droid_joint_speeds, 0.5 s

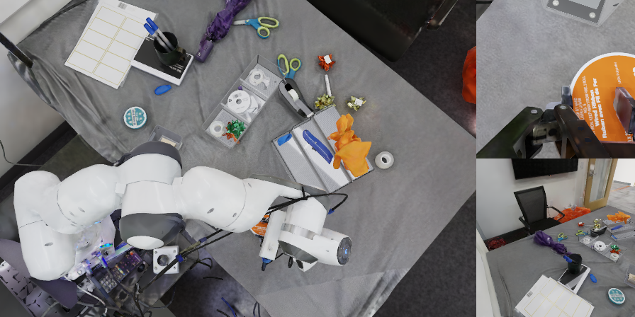R joints -29 47 -24 -93 26 99 -4, 370 -372 70, -23 53 -82, 90 44 3, 43. Camera 264 -367 1351, 17 16 -97, 70 -72 0

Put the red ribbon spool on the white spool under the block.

[0.00, 0.03, 0.01, -0.01, 0.01, 0.04, -0.01, 0.97]
